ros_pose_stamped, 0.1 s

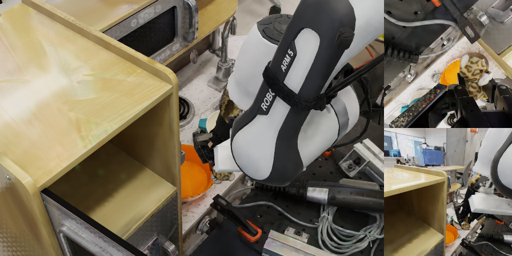R 378 109 328, 25 0 -97, 61 78 16, 30. Camera 34 556 991, 48 -51 -71, -73 -68 0
pose: {position: {x: 0.3778, y: 0.1090, z: 0.3278}, orientation: {x: 0.331, y: 0.935, z: 0.041, w: 0.122}}
gripper: {position: 0.0297}

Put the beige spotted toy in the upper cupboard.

pose: {position: {x: 0.3686, y: 0.1433, z: 0.3384}, orientation: {x: 0.311, y: 0.939, z: 0.065, w: 0.134}}
gripper: {position: 0.0005}
